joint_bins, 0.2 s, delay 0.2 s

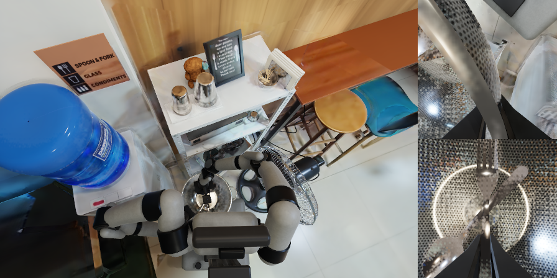R joints -50 -1 -107 -68 -29 -28 -52, 184 63 -546, -38 -6 -92, -19 98 1, 9. L joints -19 69 -110 -116 -77 43 -16, 95 155 -544, 35 -21 -91, -53 76 -38, 11. Camera 36 56 680, 36 -2 -93, -3 -100 1

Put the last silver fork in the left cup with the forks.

128 128 128 128 128 128 128 0 128 128 128 128 128 128 128 0
